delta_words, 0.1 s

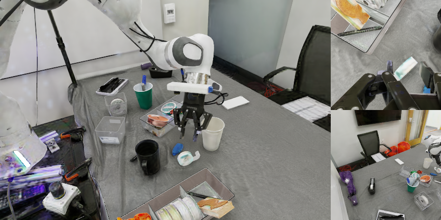R 48 496 546, -19 80 -56, -88 12 47, 46. Camera 617, -4 57 82, 100 6 0

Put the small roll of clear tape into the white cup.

R right 13 down 9 near 1 tipaway 7 cw 24 tipright 1
